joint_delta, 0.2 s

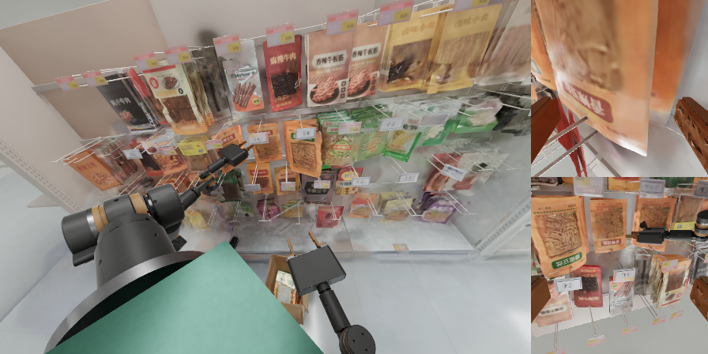R joints 111 -126 43 59 76 -9 -92, 378 271 800, 45 89 5, -89 45 -1, 72. L joints -88 -53 68 -81 24 -26 117, 582 791 902, 100 -1 10, 1 100 0, 58. Base. Head 49 43. Camera 126 40 1356, 45 64 -62, 73 -66 -16

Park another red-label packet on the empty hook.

L486506514507502509500501 B500500500 E500500
